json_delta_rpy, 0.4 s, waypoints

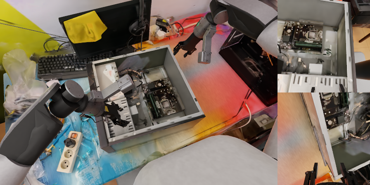R 521 -327 225, 19 27 -95, 35 88 32, 51. L 332 47 223, -10 -49 -87, -99 0 12, 58. Camera 119 68 832, 42 -18 -89, -39 -92 0

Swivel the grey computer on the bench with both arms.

{"right": {"position": {"x": -10.0, "y": 9.9, "z": -3.2}, "rotation": {"roll": -6.3, "pitch": 3.5, "yaw": 4.0}, "grip": 0.71}, "left": {"position": {"x": -25.3, "y": -19.5, "z": -3.2}, "rotation": {"roll": 7.2, "pitch": -1.7, "yaw": -2.6}, "grip": 0.82}}
